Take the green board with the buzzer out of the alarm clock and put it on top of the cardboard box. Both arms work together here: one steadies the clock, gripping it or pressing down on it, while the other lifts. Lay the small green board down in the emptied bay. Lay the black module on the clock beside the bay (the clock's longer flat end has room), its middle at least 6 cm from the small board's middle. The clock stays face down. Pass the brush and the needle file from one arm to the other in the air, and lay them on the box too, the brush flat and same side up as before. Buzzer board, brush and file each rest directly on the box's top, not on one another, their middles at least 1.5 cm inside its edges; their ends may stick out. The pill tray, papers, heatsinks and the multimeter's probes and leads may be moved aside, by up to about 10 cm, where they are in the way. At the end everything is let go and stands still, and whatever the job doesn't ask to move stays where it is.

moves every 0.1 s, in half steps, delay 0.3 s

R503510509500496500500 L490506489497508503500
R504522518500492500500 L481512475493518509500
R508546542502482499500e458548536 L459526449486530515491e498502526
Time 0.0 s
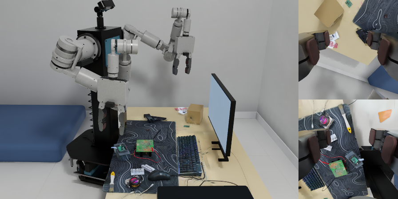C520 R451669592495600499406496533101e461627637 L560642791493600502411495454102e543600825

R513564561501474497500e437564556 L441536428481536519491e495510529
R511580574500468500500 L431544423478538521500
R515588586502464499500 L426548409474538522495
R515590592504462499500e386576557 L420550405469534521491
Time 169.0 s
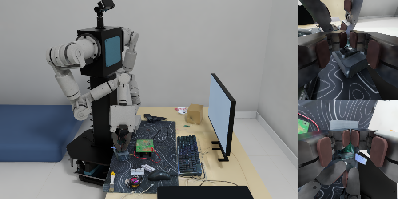C520 R456727640495596472405486471017e391660664 L453721655481522404402506521020e457668836

hold
hold
hold
hold
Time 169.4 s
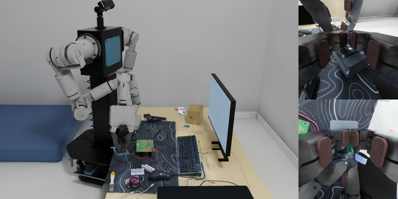C520 R456727640495596472405486471017e391660664 L453721655481522404402506521019e457668836

hold
hold
hold
hold
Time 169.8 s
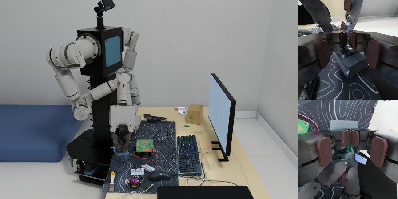C520 R456727640495596472405486471017e391660664 L453721655481522404402506521020e457668836

hold
hold
hold
hold
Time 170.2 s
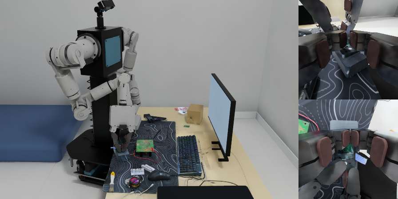C520 R456727640495596472405486471017e391660664 L453721655481522404402506521020e457668836

hold
hold
hold
hold
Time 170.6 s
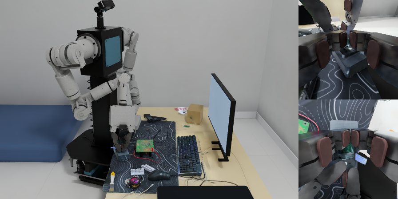C520 R456727640495596472405486471017e391660664 L453721655481522404402506521019e457668836

hold
hold
hold
hold
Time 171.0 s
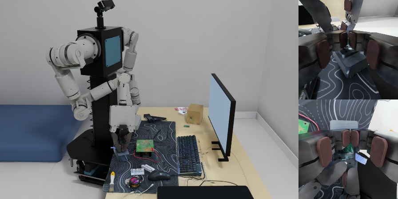C520 R456727640495596472405486471017e391660664 L453721655481522404402506521020e457668836

hold
hold
hold
hold
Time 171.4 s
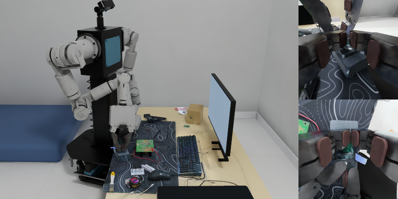C520 R456727640495596472405486471017e391660664 L453721655481522404402506521020e457668836

hold
hold
hold
hold
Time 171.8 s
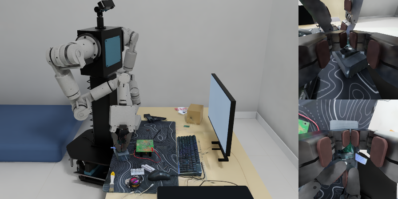C520 R455727640495596472405486471017e391660664 L453721655481522404402506521020e457668836

R499500503
R498500505
R498502505 Le467502490
R498502505 Le462502488
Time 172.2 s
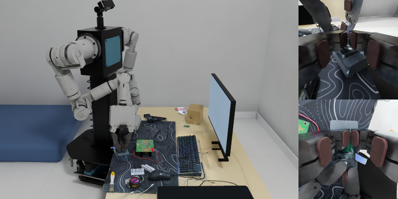C520 R455727640495596472405486471017e391660664 L453721655481522404402506521019e457668836

R498500505
R499492503
R500484500
R504482494504500499500 Le473500490
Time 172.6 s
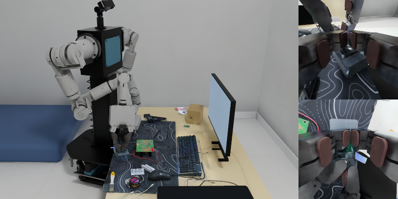C520 R455727640495596472405486471017e391660665 L453721655481522404402506521020e453668835

R509482490509500497500 Le473500490
R512488481516502497500
R516494473520504495500
R517498471521504495500
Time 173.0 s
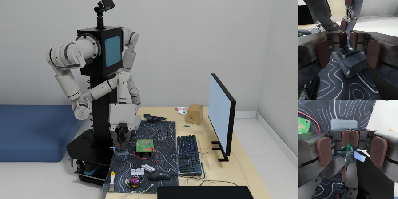C520 R455724641495596474405487470017e392660665 L453721655481522404402506521020e452668834

R517498471521502495500
R518500473519502493500e524492507
R516502473519504493500e524486519
R505512490514504497500 L498498494507502502500e480500490
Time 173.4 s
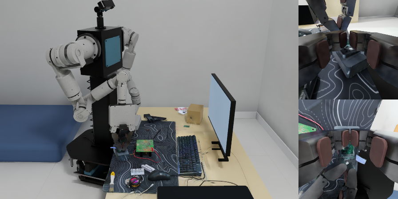C520 R458723636498599489405494470017e397661661 L453721655481522404402506521019e450668834

R504518494 L496496489516502503500e457500475
R499520498e495490521 L491488475529502503510
R497522499e493488528 L487484469540502505509
R498516505 L498482463539500503506
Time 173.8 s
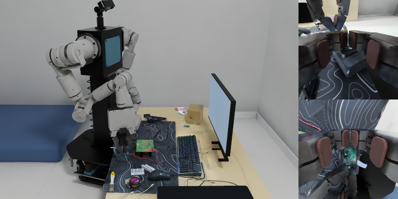C520 R460724632501600499404501471017e400659662 L453722655480526406403504522019e447668831

R499510503 L501486461534500501500
R500506500 L505494465529500498500e518494405
R500506500 L507496466527500497500e540496420
R500504500e502494512 L508504476522502497500
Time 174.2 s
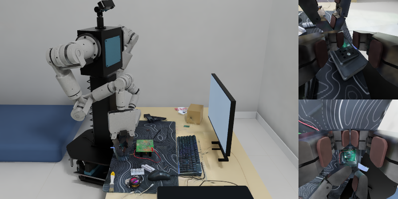C520 R460728632501600499404501471017e398658665 L451721650478551417403495524032e434666812

Re503492514 L507500476516500498500
R499500504 L504500486508500499500
L502496493e518502498
Le517504507
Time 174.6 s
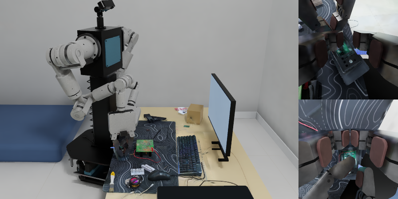C520 R461729631501600499404501471017e398658666 L452722645478566428403492523033e438665796

hold
hold
hold
hold
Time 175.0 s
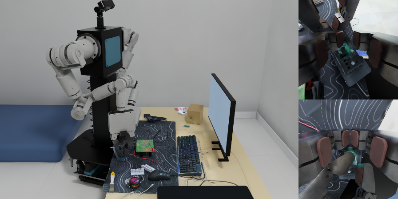C520 R460729632501600500404501471017e398657667 L452722643478567429403492523031e441664793

hold
hold
hold
hold
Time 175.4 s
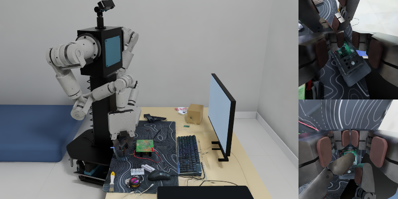C520 R460729632501600500404501471017e398657667 L452722643478567429403492523031e441664793

hold
hold
hold
hold
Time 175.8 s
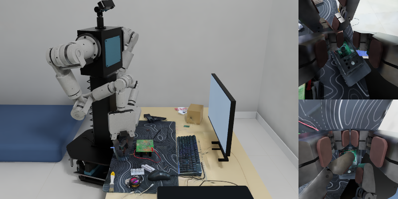C520 R460729632501600500404501471017e398657667 L452722643478567429403492523033e441664793

hold
hold
hold
hold
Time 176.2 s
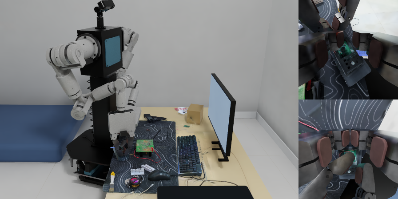C520 R460729632501600500404501471017e398657667 L452722643478567429403492523031e441664793

hold
hold
hold
hold
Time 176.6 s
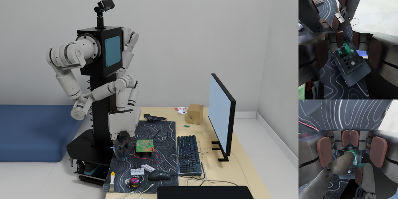C520 R460729632501600500404501471017e398657667 L452722643478567429403492523033e441664793

hold
hold
hold
hold
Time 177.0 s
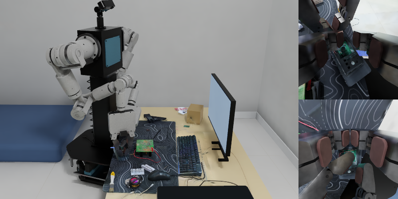C520 R460729632501600500404501471017e398657667 L452722643478567429403492523031e441664793

hold
hold
hold
hold
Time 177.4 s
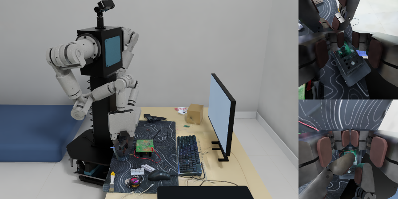C520 R460729632501600500404501471017e398657667 L452722643478567429403492523031e441664793

hold
hold
hold
hold
